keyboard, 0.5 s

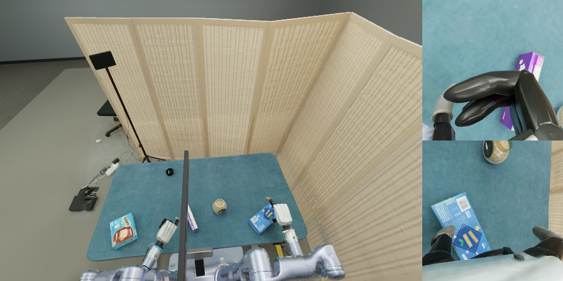R 316 1010 400, -39 79 47, -13 -55 82, 104, tips 1 72 132, -8 165 132, -17 81 89, -32 82 77, -48 77 69. L -263 1102 350, 1 86 51, 63 -40 66, 84, tips 14 76 133, 27 151 141, 39 79 103, 47 80 80, 66 76 77. Camera 1246, -1 73 69, 100 2 0

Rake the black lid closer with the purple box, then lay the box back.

L> d69 f28 w7 i2 e8 j15 x9 thumb 0 2 -1 index 1 -4 0
